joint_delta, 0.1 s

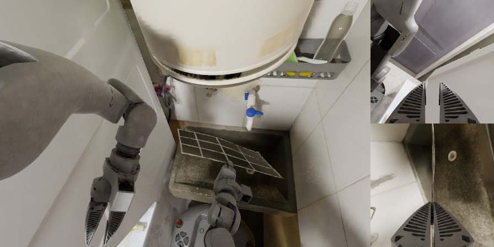R joints -78 -5 -40 -106 104 47 -35, 539 -26 128, 77 7 -63, -62 28 -73, 2. L joints -73 -17 -171 -115 -79 -60 -76, 136 250 442, -80 21 -56, -27 71 65, 34. Camera 196 -46 978, 50 27 -83, 28 -95 -14

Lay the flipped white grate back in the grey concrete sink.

R615647475761458598553498 L500500500500500500500501
